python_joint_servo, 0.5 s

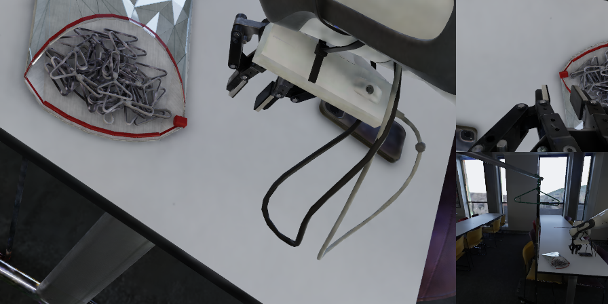R joints -17 32 -2 -96 1 129 10, 645 -212 150, -1 -1 -100, 48 88 -1, 31. Camera 302 210 696, 38 -52 -76, -22 -85 47
arm.servo_j([-0.289, 0.566, -0.030, -1.676, 0.018, 2.247, 0.170])
arm.gripper.move(0.031)

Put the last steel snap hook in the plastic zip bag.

arm.servo_j([-0.286, 0.537, -0.035, -1.712, 0.041, 2.253, 0.149])
arm.gripper.move(0.030)
